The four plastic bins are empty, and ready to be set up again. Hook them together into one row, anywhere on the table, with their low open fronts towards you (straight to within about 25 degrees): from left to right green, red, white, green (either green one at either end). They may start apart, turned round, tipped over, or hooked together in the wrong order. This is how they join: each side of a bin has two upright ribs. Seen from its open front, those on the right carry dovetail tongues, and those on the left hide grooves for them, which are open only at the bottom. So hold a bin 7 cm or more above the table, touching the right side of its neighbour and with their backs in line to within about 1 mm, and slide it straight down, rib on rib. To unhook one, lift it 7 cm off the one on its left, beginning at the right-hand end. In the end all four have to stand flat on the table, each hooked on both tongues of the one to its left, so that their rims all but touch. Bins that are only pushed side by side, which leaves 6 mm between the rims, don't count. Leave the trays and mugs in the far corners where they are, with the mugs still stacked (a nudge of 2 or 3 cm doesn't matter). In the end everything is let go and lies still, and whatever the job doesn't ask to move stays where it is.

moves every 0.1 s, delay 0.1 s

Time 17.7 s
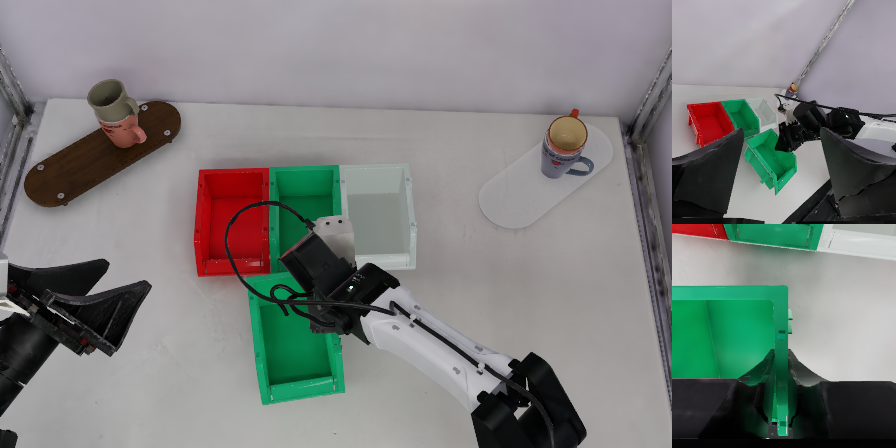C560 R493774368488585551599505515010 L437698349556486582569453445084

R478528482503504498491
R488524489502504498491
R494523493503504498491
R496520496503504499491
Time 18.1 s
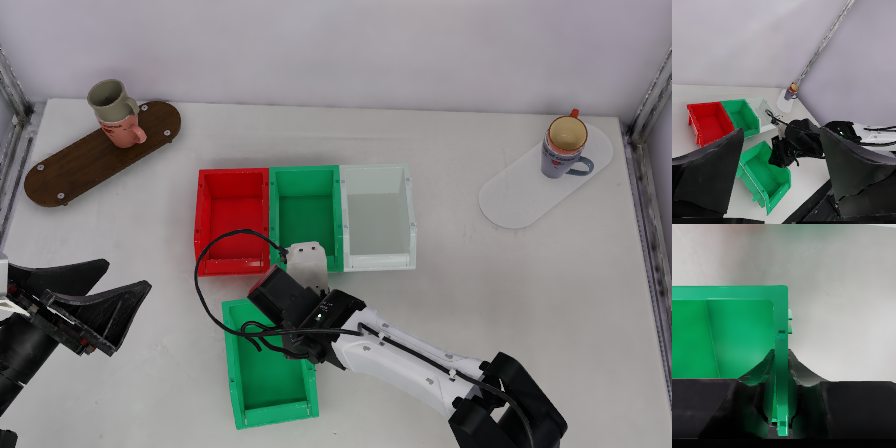C560 R484780361488585551599505515010 L437698349556486582569453445084

R496520496503503498491
R496520495502502498491
R499519496502501498491
R503518498503502498491
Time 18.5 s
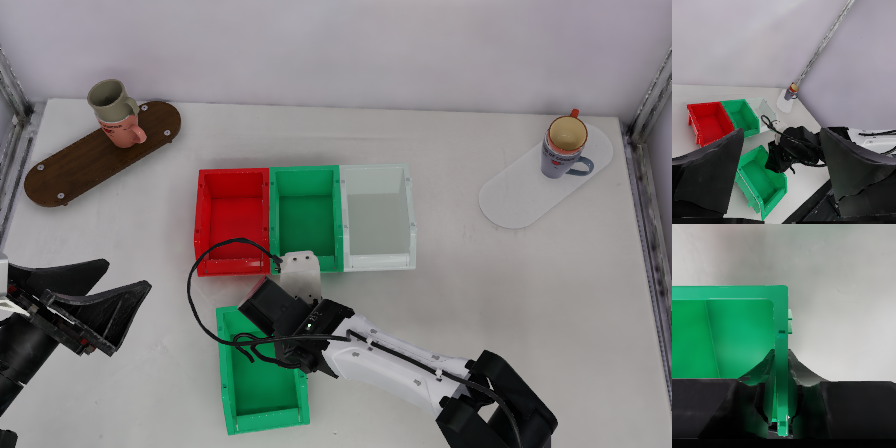C560 R481784360488585552599506513010 L437698349556486582569453445084

R505517499503502497491
R505517500503501497491
R504516500502501497491
R505516500502501497491
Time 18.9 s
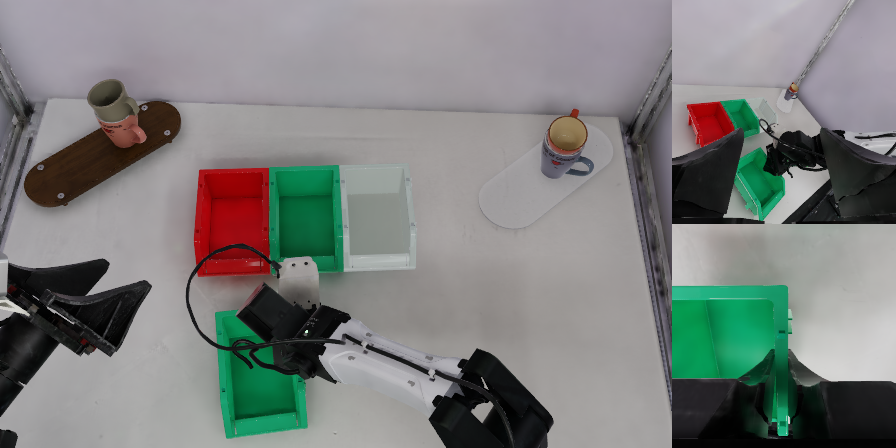C560 R481787360488584552599506512010 L437698349556486582569453445084

R506514499502501497533
R506511499502501497533
R507509499502501497530
R508509498502501496500
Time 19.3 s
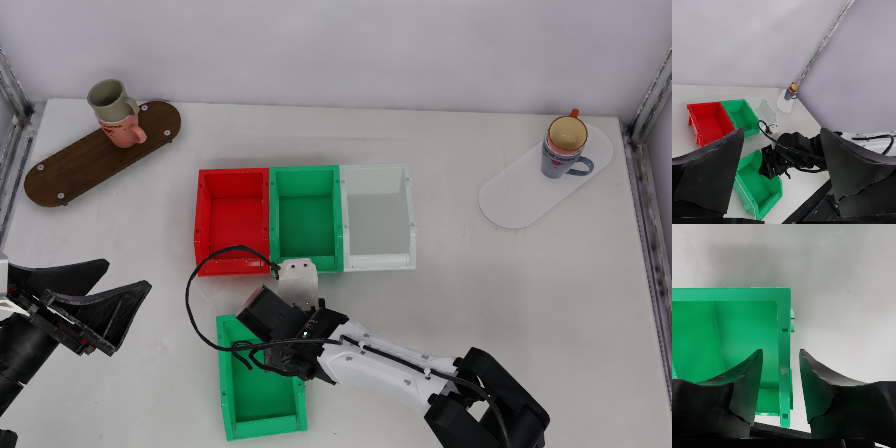C560 R480788360488584553599507512040 L437698349556486582569453445084

R509510497501500496500
R510510497501500495500
R509509497501500496500
R506505499501500497500
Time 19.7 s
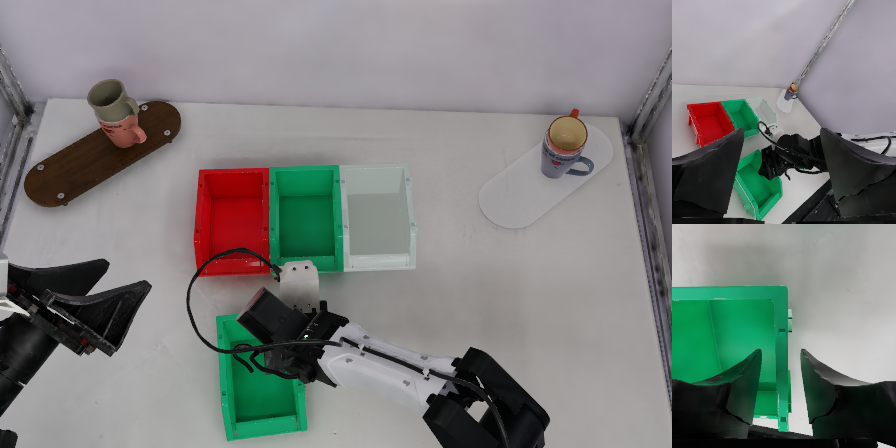C560 R481790360489584553599506512042 L437698349556486582569453445084

R503502500
hold
hold
hold
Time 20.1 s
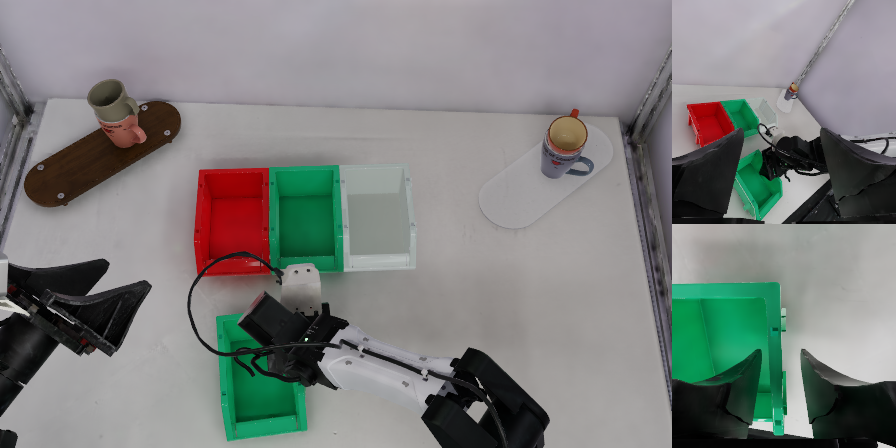C560 R482791360491584554599504511042 L437698349556486582569453445084

hold
R501493498
R501487496
R502474493
R502461490
R504448494
R505440500502501503500
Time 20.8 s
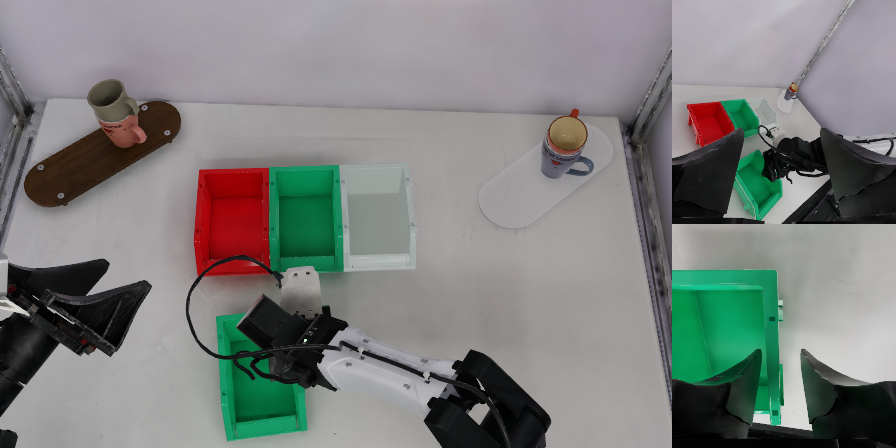C560 R483788357492585552599501512042 L437698349556486582569453445084

R515450515503502502500
R525464525502503500500
R525478526
R527485531501502499500
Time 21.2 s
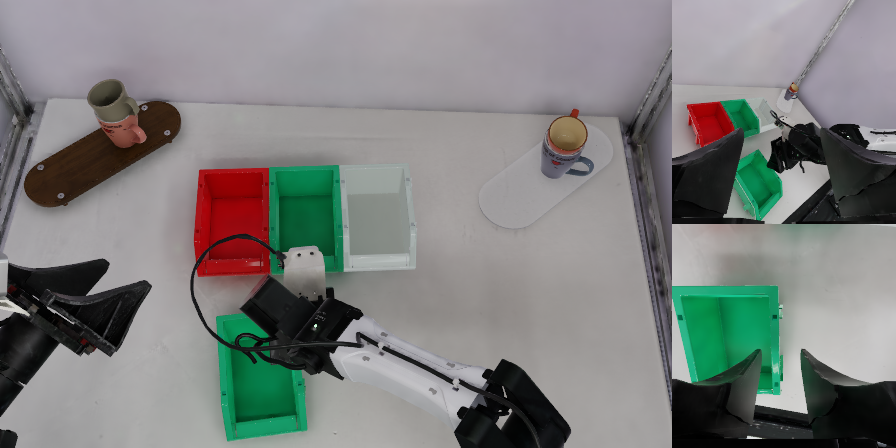C560 R485777361491583555599503511042 L437698349556486582569453445084

R523486533502500500500
R522487538503499501500
R513486530502499503500
R511487533503498504500
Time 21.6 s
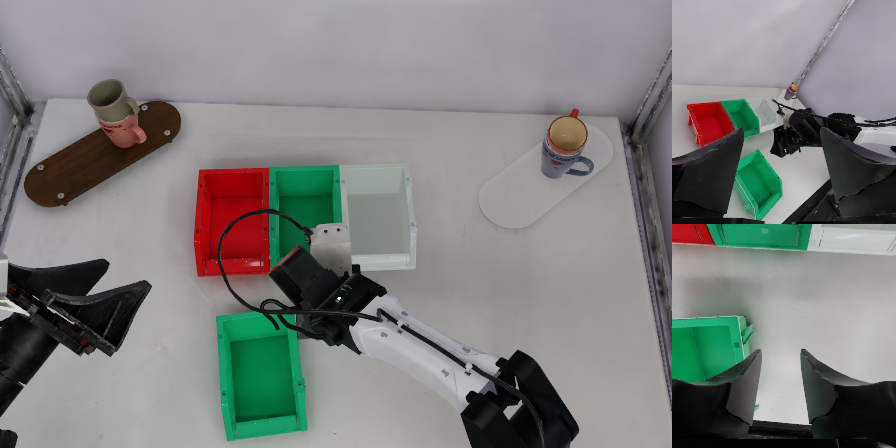C560 R497776371498583556600498506042 L437698349556486582569453445084

R509488534503497504500
R512490541503498504500
R509492535502498504500
R510493537503498504500
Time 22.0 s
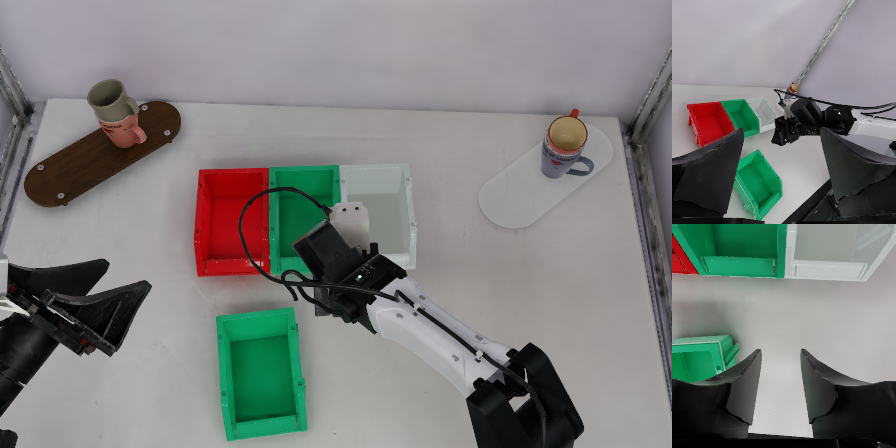C560 R502775379498582558600498506042 L437698349556486582569453445084

R509493536503497504500
R512492543503498504500
R508491536503498505500
R511491538503499505500
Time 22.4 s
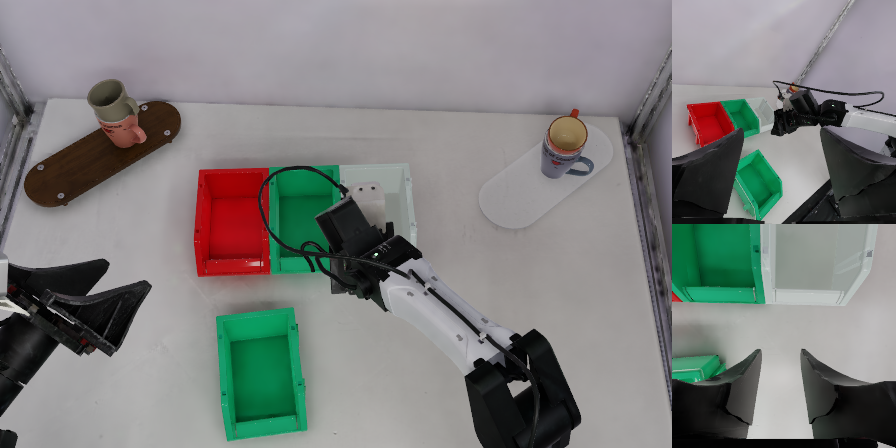C560 R508776388499581559600497505042 L437698349556486582569453445084

R511492537503498504500
R513491544504498504500
R509492537504498504500
R512492537504498504500
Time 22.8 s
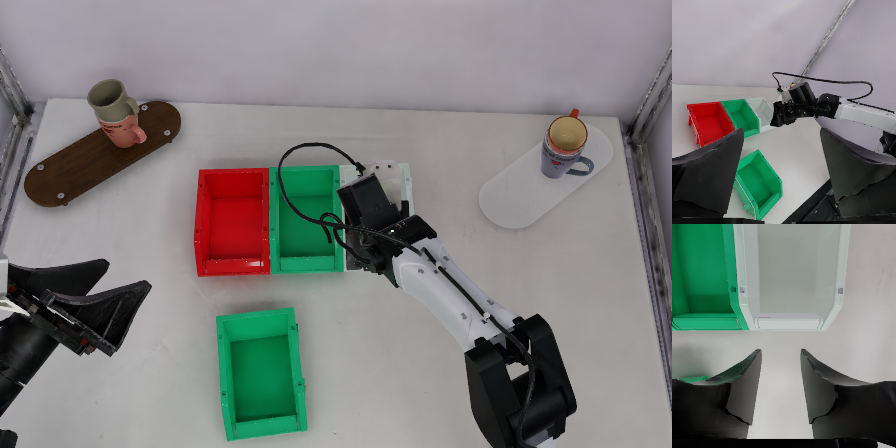C560 R514776398500580560600497503042 L437698349556486582569453445084

R512492537504497504500
R514491545505498504500
R511491538504498504500
R512492535504498504500
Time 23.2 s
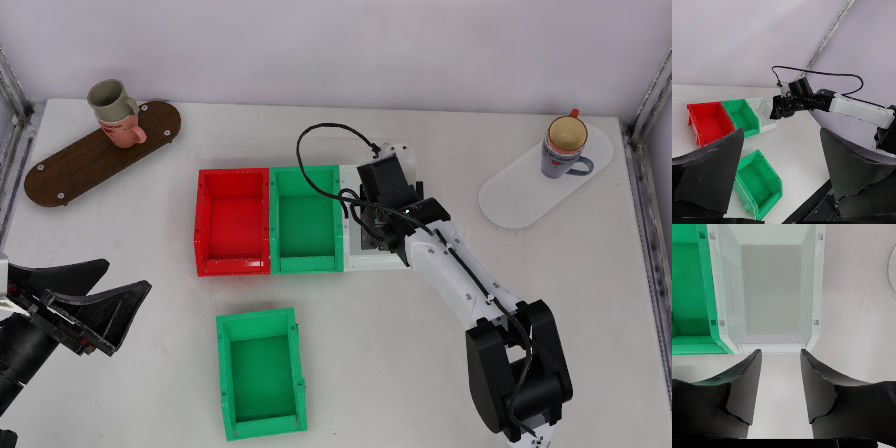C560 R520777407501579561600497502042 L437698349556486582569453445084

R508491531504497504500
R508490531504497504500
R507490531504498504500
R507491527503498504500
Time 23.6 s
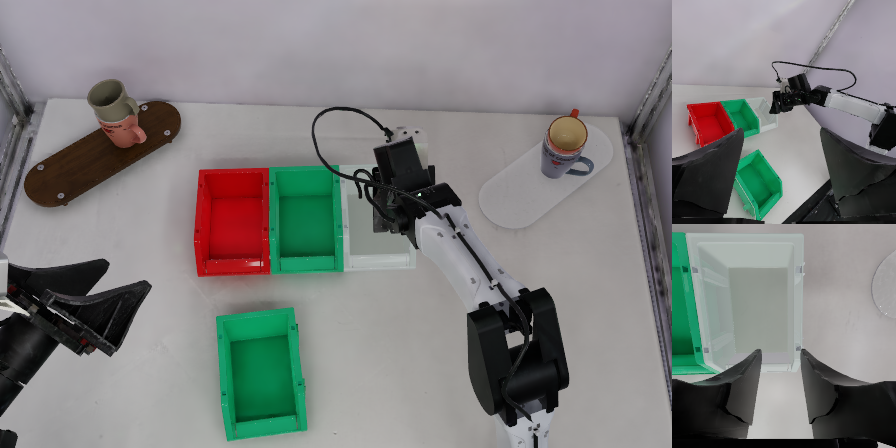C560 R525777414502578563600496502042 L437698349556486582569453445084

R503491520503498504500
R501492516502498504500
R501493514502498504500
R502492516502498504500
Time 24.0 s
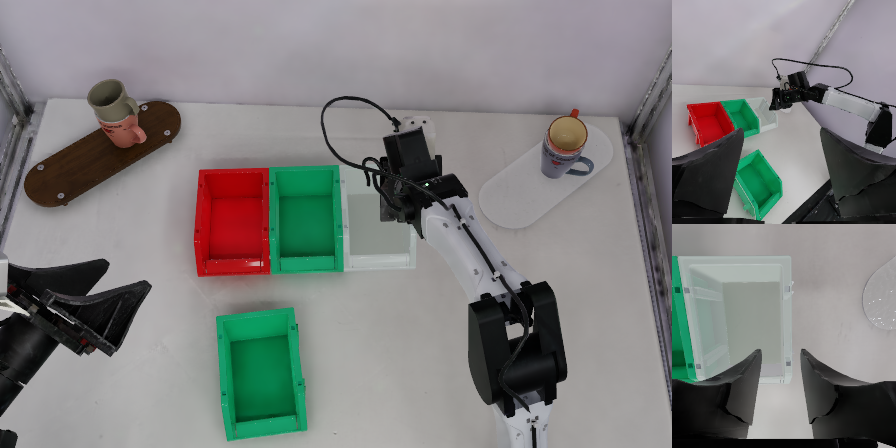C560 R527777418502577564600496501042 L437698349556486582569453445084

R503493516502498504500
R504493516502498504500
R503493515502498503500
R501493512502498503500
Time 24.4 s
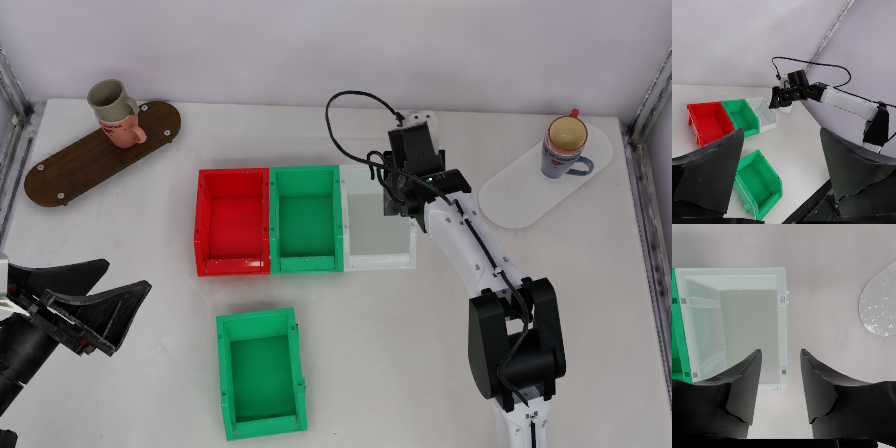C560 R529777421502577564600497501042 L437698349556486582569453445084

R499493510502498503500
R499493507501498504500
R498492507501498504500
R498492507501498504500
R499492507501499504500
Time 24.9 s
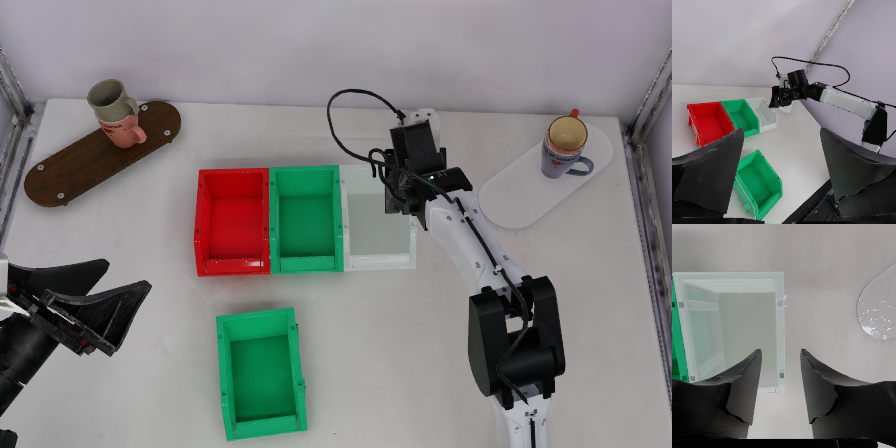C560 R529777422501576564600497502042 L437698349556486582569453445084

R499494506501499503500
R500498502
hold
R498502499
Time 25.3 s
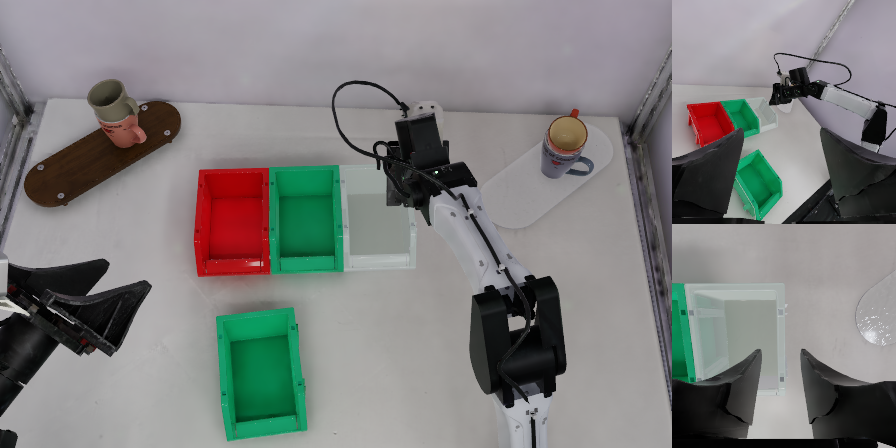C560 R529775424499575566600500502042 L437698349556486582569453445084

R499502499
hold
hold
hold
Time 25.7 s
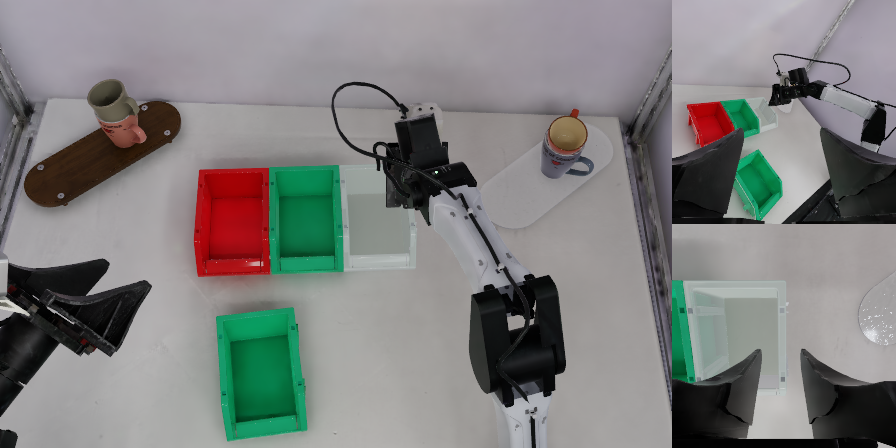C560 R529776424498576565600500503042 L437698349556486582569453445084

hold
R500504502
R499510504502500500500
R499521508
R498531512
R499539512
R500542511
R501533509
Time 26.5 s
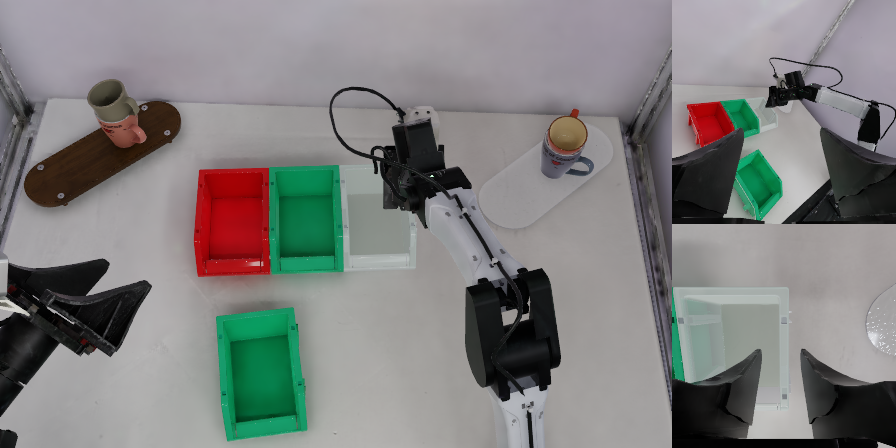C560 R528782427498576566600500503042 L437698349556486582569453445084

R501522508
R502512506503500501486
R502507504503500501486
R503506502502501501489
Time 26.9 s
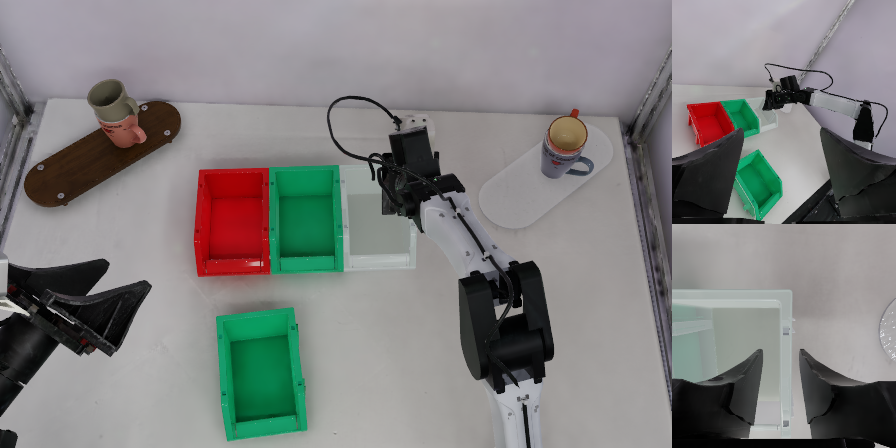C560 R528788429498575566600500503034 L437698349556486582569453445084

R503505501
R502505500
R503505500
R503505499500500500472
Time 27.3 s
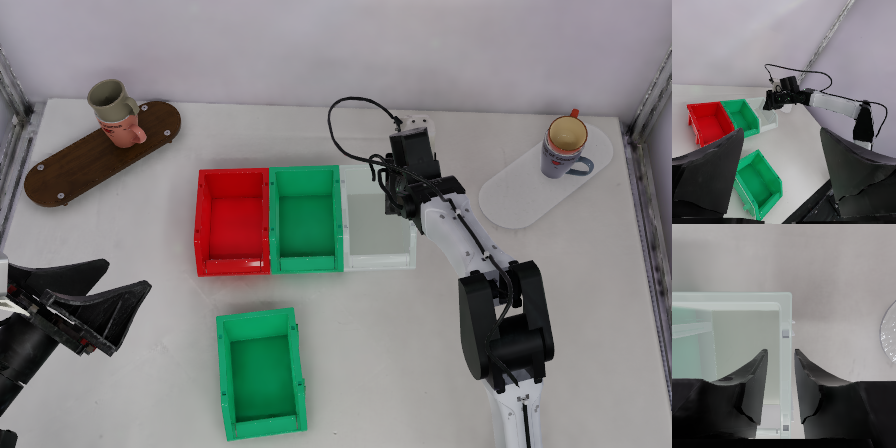C560 R528790429498575566600500503028 L437698349556486582569453445084

R502501500501500500472
R501499501501500500482
R501500500500500499491
R501499499500500499491
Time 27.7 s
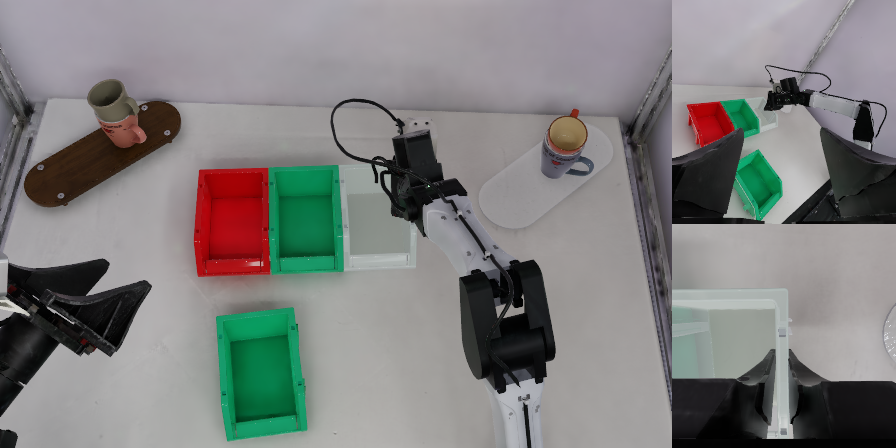C560 R528790429497575567600501503010 L437698349556486582569453445084

R501499499500500498491
R501495499
R501490499
R501481499
R501472499
R501462499
R500453500
R499447501
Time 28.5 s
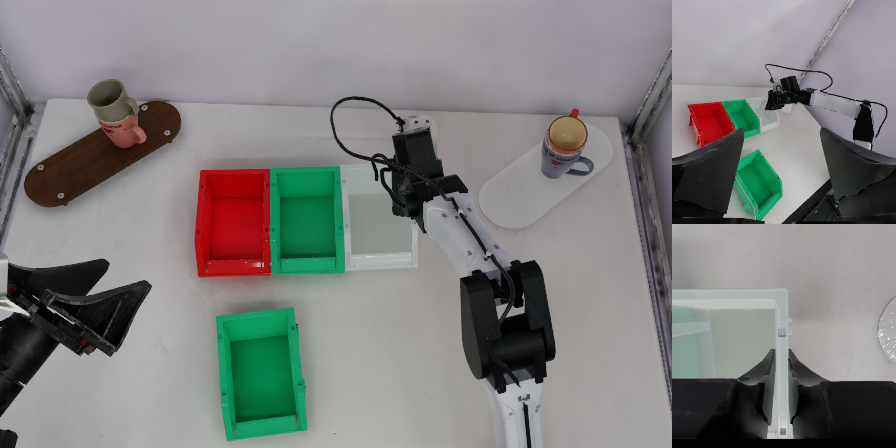C560 R529788429499576565600499503010 L437698349556486582569453445084

R498443501503500501491
R498443501503500502491
R497443500503501502491
R497446500503500502491
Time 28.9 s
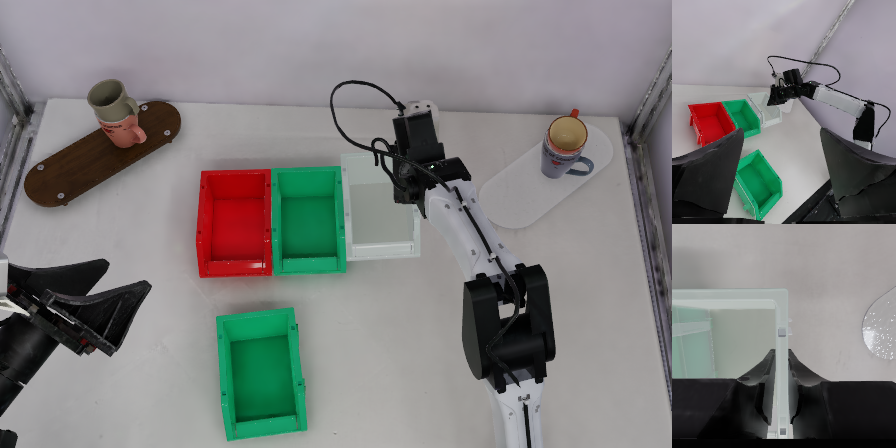C560 R529779429499576564600499503010 L437698349556486582569453445084

R497452499503500502491
R498465498503501502491
R498474497
R497478497
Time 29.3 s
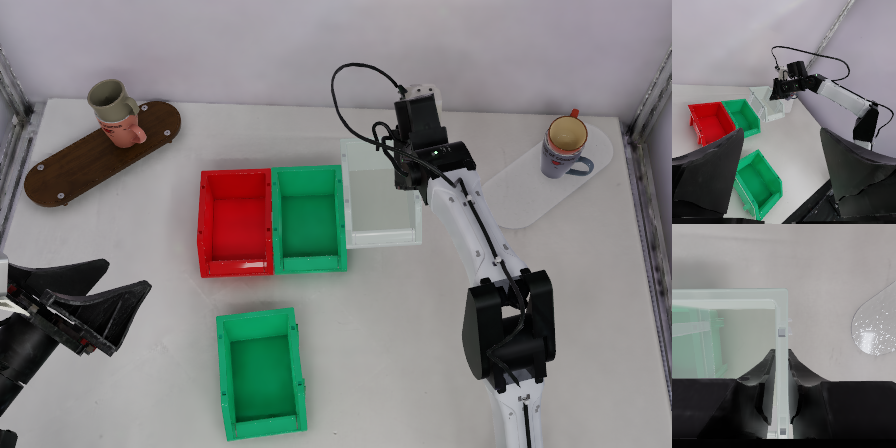C560 R529772430499576565600499503010 L437698349556486582569453445084

R498478499503501502491
R497477499503500502491
R498477500503501502491
R497477500503500502491
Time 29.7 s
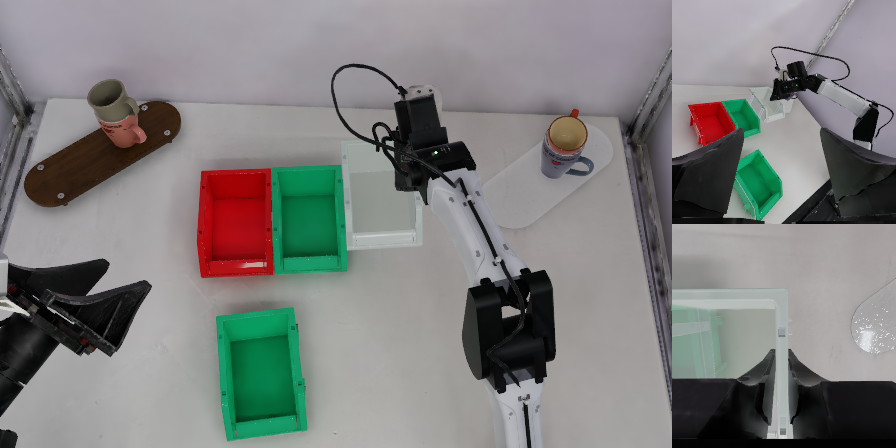C560 R529772429499577564600498503010 L437698349556486582569453445084

R498479501504500502491
R499484501503501502491
R499490500
R499496500
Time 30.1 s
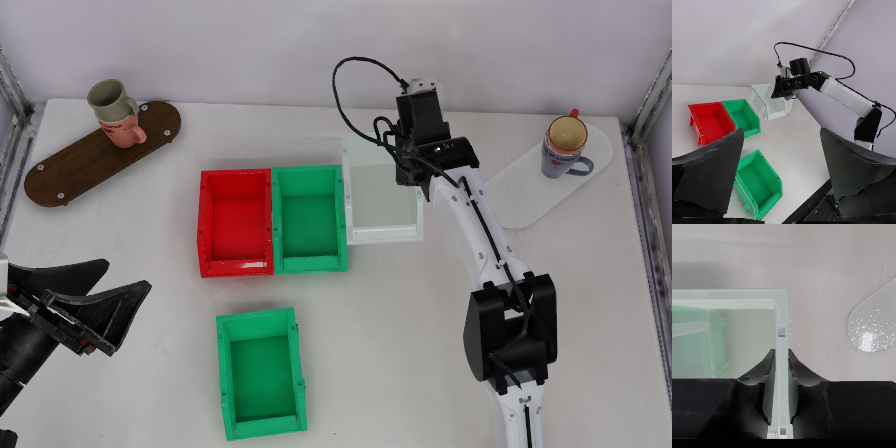C560 R529767429499575566600499503010 L437698349556486582569453445084

hold
R499503500
R499503501
R499503501
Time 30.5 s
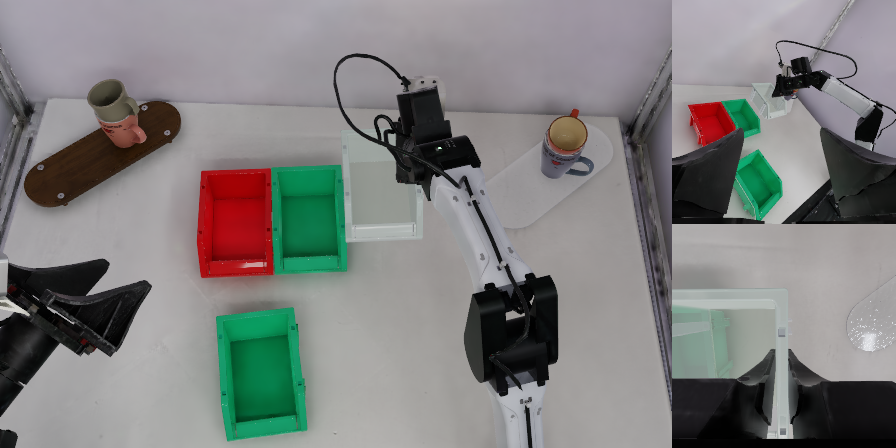C560 R529766429499574567600500502010 L437698349556486582569453445084

R500502501
R500503501
R499502501
R500502501
R499502501
R499504500
R500504500
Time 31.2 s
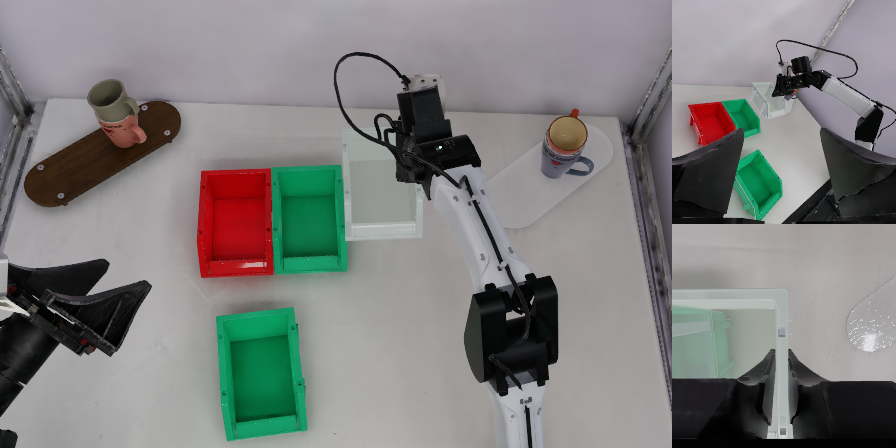C560 R529765430499574567600500502010 L437698349556486582569453445084

R500505500
R500505500
R508505498499496500491
R516506496498493500491
R526511490498488500491
R536513484498484500491
R532504485501485501491
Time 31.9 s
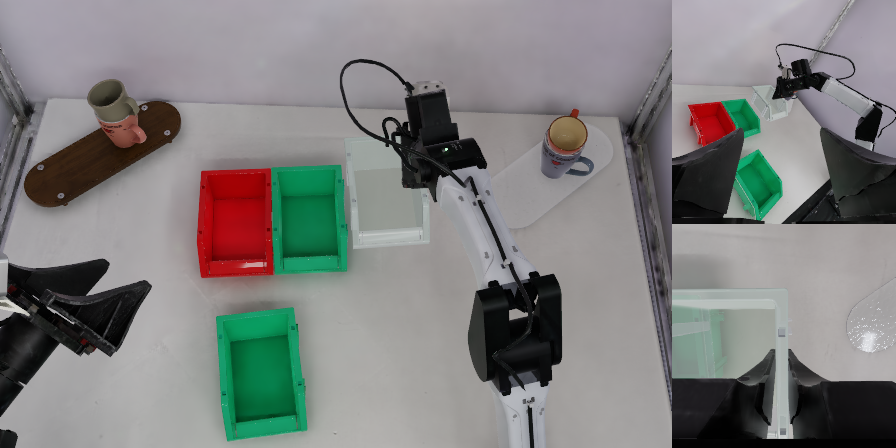C560 R533770427496577563600500507010 L437698349556486582569453445084

R525499484504484502491
R515500482507482503491
R509506478506482503491
R506514474505482503491
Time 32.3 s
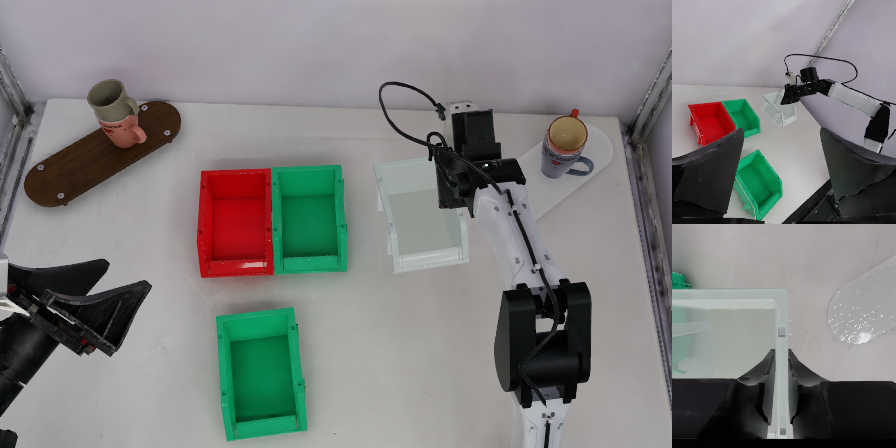C560 R544776419488579560598501518010 L437698349556486582569453445084

R505515476506484503491
R506516477507486503491
R503514482507488502491
R500510489508489502491
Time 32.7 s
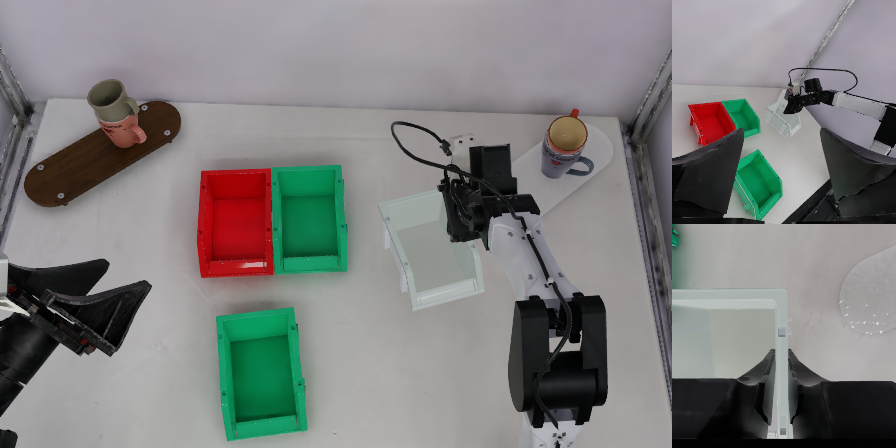C560 R547784409481579558596503528010 L437698349556486582569453445084

R498507494508491502491
R497506495507492502491
R498504497506494502491
R499503498505495502491
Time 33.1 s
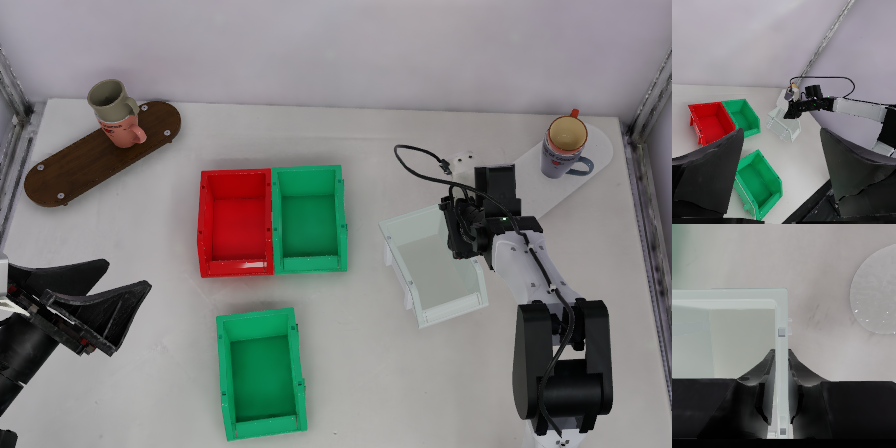C560 R546787407477578559594503533010 L437698349556486582569453445084

R499503499504496502491
R499504498504496502491
R499503497503496502491
R499506497502497502491
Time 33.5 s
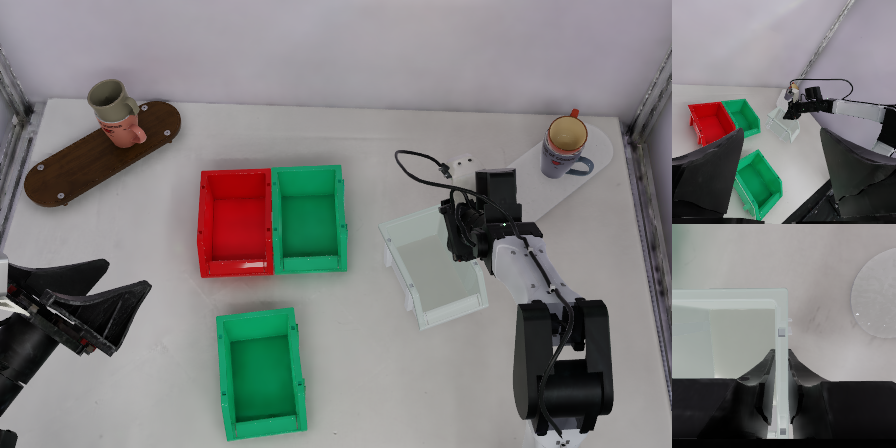C560 R546789408476576560594502534010 L437698349556486582569453445084

R499506497502497502491
R499505497502497502533
R499506496501497502533
R499505496500497502529
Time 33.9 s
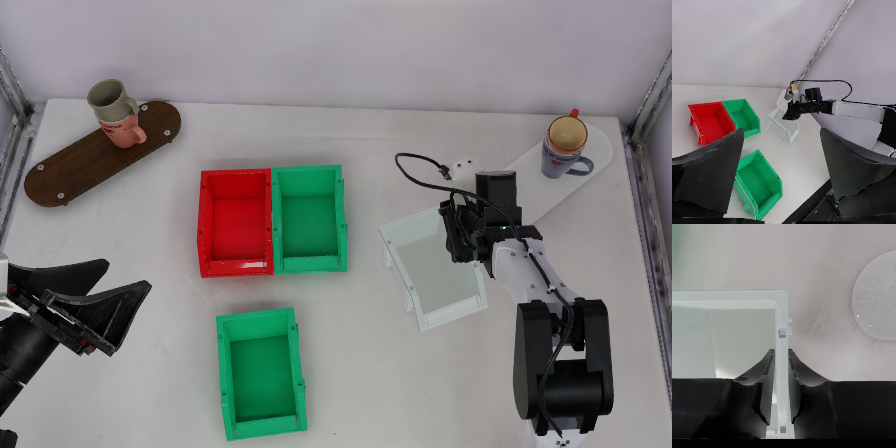C560 R546789408476575562594502535026 L437698349556486582569453445084

R500506494
R500507493
R500507493
R500506494
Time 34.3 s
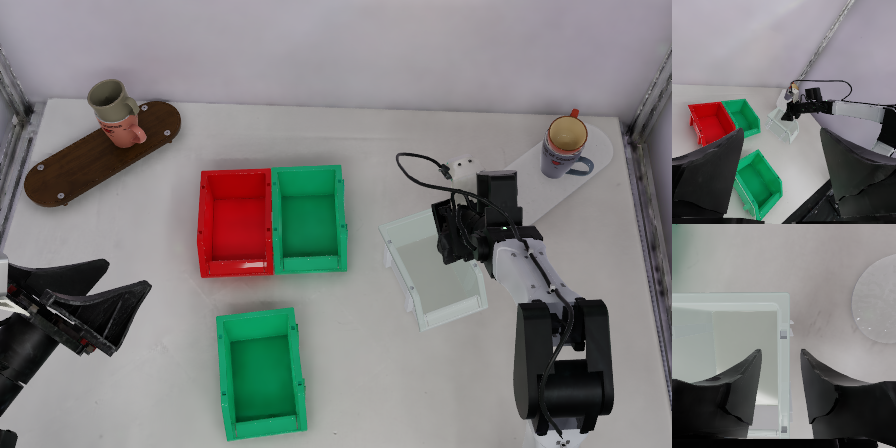C560 R546789408474574562593503535042 L437698349556486582569453445084

R500504495
R500501498
hold
hold
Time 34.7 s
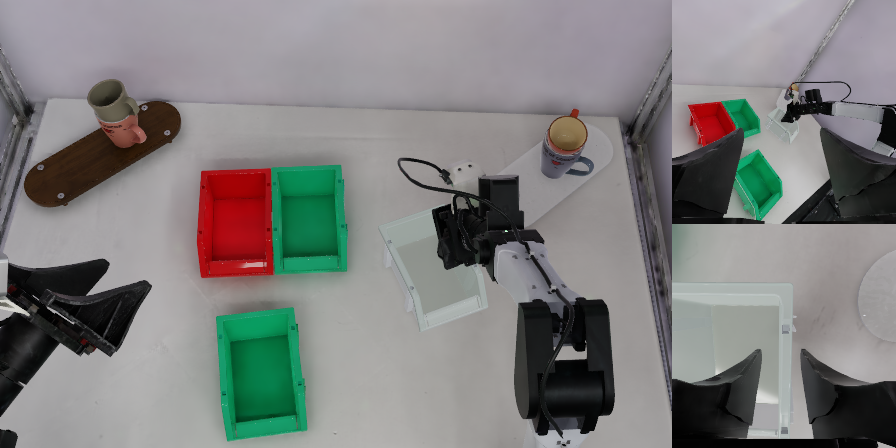C560 R546791407473575560593504537042 L437698349556486582569453445084

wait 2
R501493499
R502488497
R503476494
R504467490
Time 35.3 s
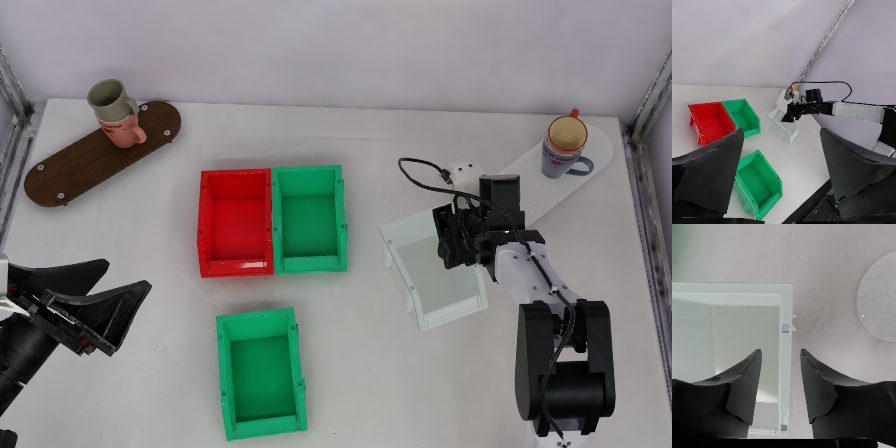C560 R546789407473574561593503537042 L437698349556486582569453445084

R502462488499501499500
R499459489
R486464497500504500500
R475472503500506500500
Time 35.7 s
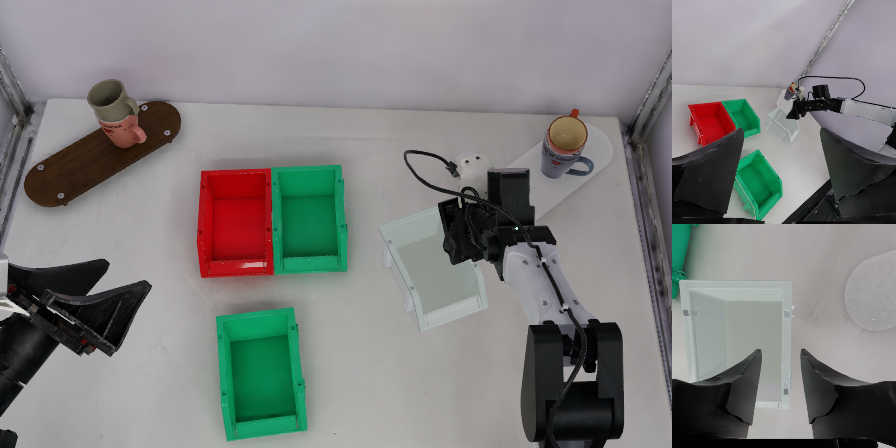C560 R547777404473573563593502537042 L437698349556486582569453445084

R464485509500509499500
R456494513500511499500
R460499516500513499500
R462505520500515500500
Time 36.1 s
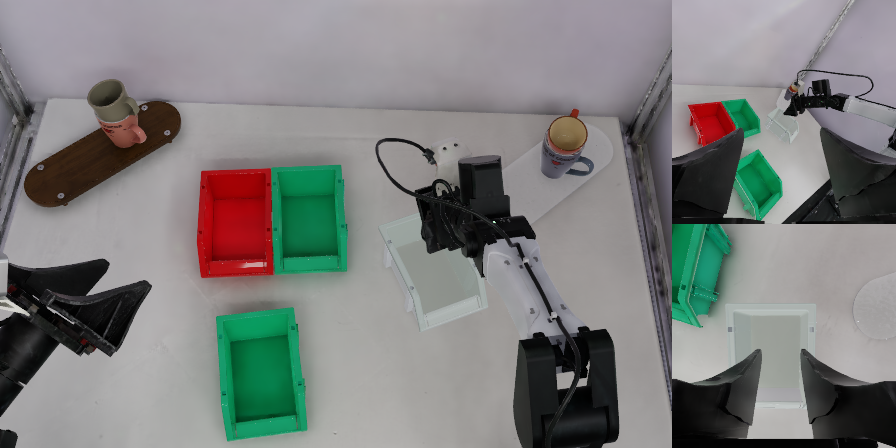C560 R535772406474571566594502535042 L437698349556486582569453445084

R465509524500516499500
R465509525502516499500
R461506526503516499500
R460504526504516500500
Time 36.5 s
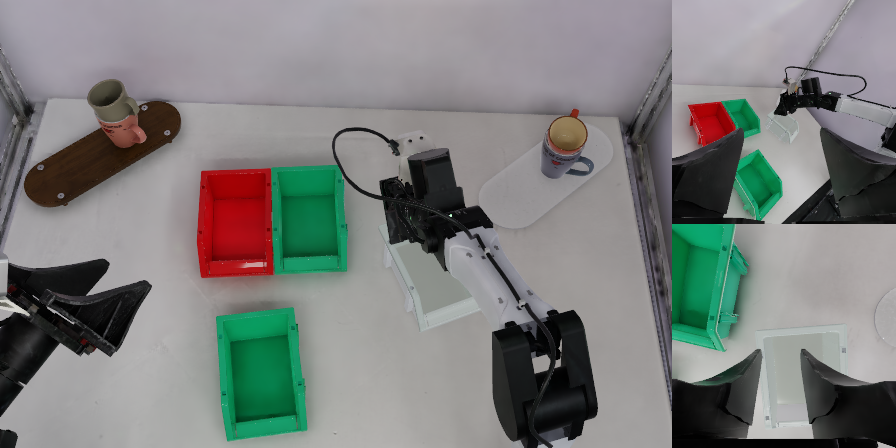C560 R523773410480571568596501527042 L437698349556486582569453445084

R461503526504516500500
R466504524504515500500
R472506520503514499500
R478506517502513498500
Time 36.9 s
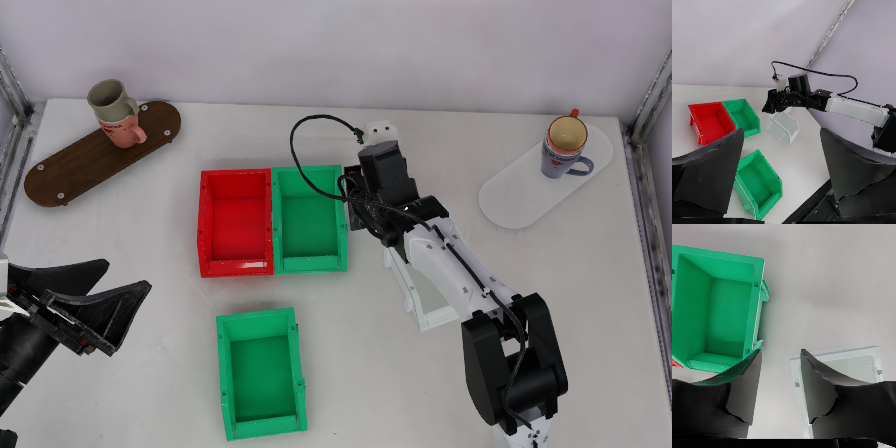C560 R509773417486567573598501518042 L437698349556486582569453445084

R483507514501512498500
R487508510500511498500
R493510506499509498500
R494511504499508497500
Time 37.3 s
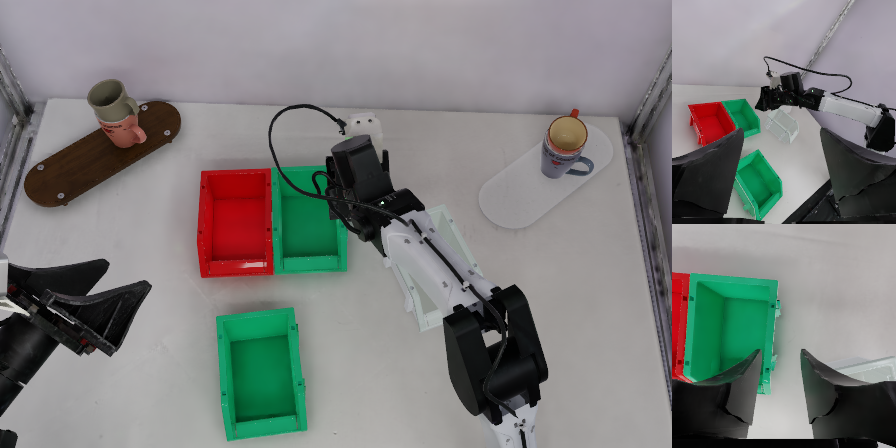C560 R504772421489565575599502513042 L437698349556486582569453445084

R494511504499507497500
R491510505499507497500
R490510505499506497500
R490510505499506497500
